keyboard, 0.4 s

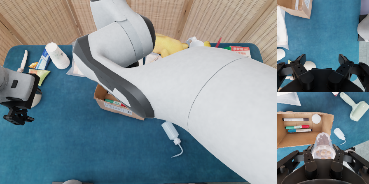R -8 602 251, 19 94 -29, 93 -27 -24, 48. L -338 581 176, 4 100 -1, -8 0 -100, 85. Camera 853, 1 93 36, 100 -1 0

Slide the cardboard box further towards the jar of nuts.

R> a1 x40 L> a2 s1 x1
